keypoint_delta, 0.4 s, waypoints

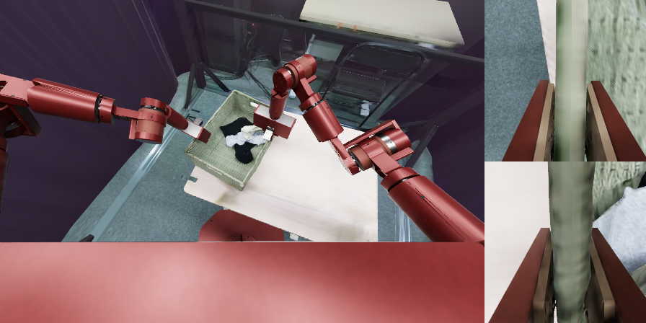R 119 577 393, 5 100 6, -87 1 49, 9. L -171 575 397, 18 93 33, 87 1 -49, 10. Base. Head 0 64. Camera 701, 0 90 43, 100 0 0

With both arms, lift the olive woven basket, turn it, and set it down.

R502504509492500506506500496 L504505493487499508503499496 B500500500
